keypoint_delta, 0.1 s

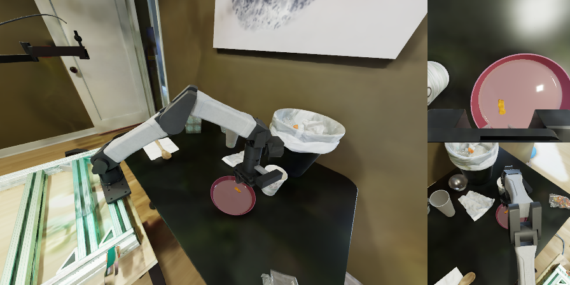R 139 452 396, 5 99 -13, -87 -2 -49, 27. Camera 514, 4 56 83, 100 -6 0

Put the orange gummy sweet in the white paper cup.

R499503499503500503496499499
